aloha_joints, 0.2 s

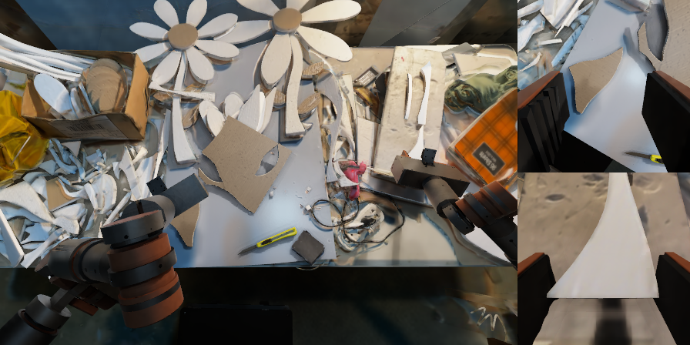R joints -18 27 27 -100 43 80 57, 759 -521 113, 69 -24 -68, -24 -97 10, 53. L joints -166 -109 135 -77 -35 139 -108, 592 101 256, 26 18 -95, 57 -82 0, 41. Torso joints 376. Base. Camera 500 -73 783, 29 -1 -96, 2 -100 1
[-2.892, -1.899, 2.355, -1.339, -0.603, 2.420, -1.884, 0.58, -0.312, 0.467, 0.475, -1.748, 0.744, 1.405, 1.003, 0.74, 0.376, 0.000, 0.000, 0.000]

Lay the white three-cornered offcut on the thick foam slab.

[-2.892, -1.899, 2.355, -1.339, -0.603, 2.420, -1.884, 0.58, -0.323, 0.468, 0.471, -1.748, 0.735, 1.395, 1.013, 0.67, 0.376, 0.000, 0.000, 0.000]
